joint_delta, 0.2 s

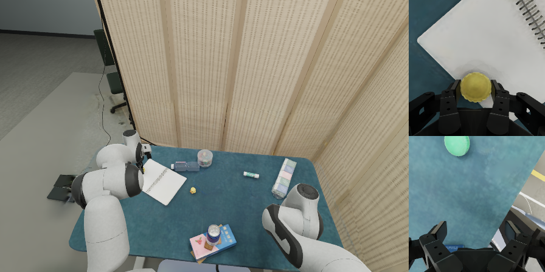R joints -5 -36 -13 -169 -11 133 12, 297 -336 195, 0 -1 -100, -91 -42 0, 85. L joints 17 44 -2 -93 2 138 32, 666 420 33, 0 0 -100, -90 -44 0, 43. Camera -74 9 1126, 70 2 -71, 6 -100 3

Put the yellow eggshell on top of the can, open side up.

R500500500500500500500501 L500498500499500499500460
